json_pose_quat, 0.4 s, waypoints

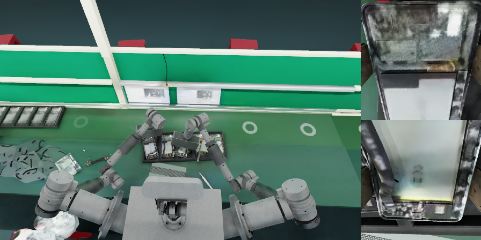R 410 -2 32, 0 18 -98, -13 -98 -18, 78. L 469 201 31, -2 15 -99, 29 -94 -15, 78. Camera -165 -30 1217, 56 3 -83, 4 -100 -1
{"right": {"position": [0.410, -0.002, 0.032], "rotation": [0.091, -0.994, 0.063, 0.008], "gripper": 0.078}, "left": {"position": [0.469, 0.201, 0.031], "rotation": [0.077, -0.986, -0.147, -0.003], "gripper": 0.078}}

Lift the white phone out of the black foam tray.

{"right": {"rotation": [0.087, -0.994, 0.063, 0.008], "gripper": 0.065}, "left": {"position": [0.468, 0.202, 0.030], "rotation": [0.075, -0.986, -0.148, -0.001], "gripper": 0.065}}
